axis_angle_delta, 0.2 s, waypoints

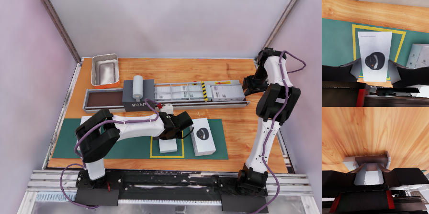R 467 -393 54, -1 -9 -100, -100 -6 1, 36. L 219 22 33, 49 6 -87, 14 -99 1, 79. Camera -111 20 855, 50 4 -86, 5 -100 -2

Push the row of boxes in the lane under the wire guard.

right position: 0.0 4.3 0.2; rotation: 0.84 -0.45 0.29 2.2; gripper: 3.6
left position: -0.8 1.1 1.5; rotation: -0.37 0.76 -0.53 1.8; gripper: 6.7
